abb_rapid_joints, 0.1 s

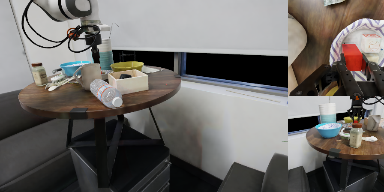R joints 11 7 -6 -111 0 118 44, 588 57 61, 0 0 -100, 61 79 0, 30. Camera 75 -612 221, 74 56 -37, 59 -81 -4
MoveAbsJ [11.3,7.4,-5.9,-110.6,-0.4,118.4,44.3], vmax, fine, tool0;
g_MoveTo 29.6;

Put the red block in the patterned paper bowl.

MoveAbsJ [11.3,8.5,-5.7,-109.6,-0.2,118.3,44.4], vmax, fine, tool0;
g_MoveTo 0.5;
